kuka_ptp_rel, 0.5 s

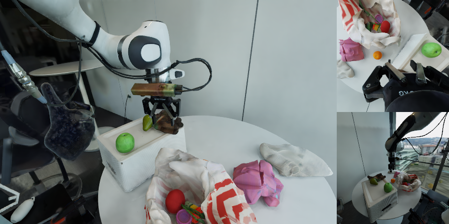R joints 2 8 3 -121 -1 129 -24, 555 46 283, -3 -1 -100, -48 88 1, 71. Camera 196 -383 596, 61 67 -43, 71 -70 -8

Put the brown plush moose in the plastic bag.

PTP_REL {A1 3.66, A2 7.42, A3 0.97, A4 10.34, A5 -1.29, A6 -0.56, A7 7.34}
GRIP(70.9)
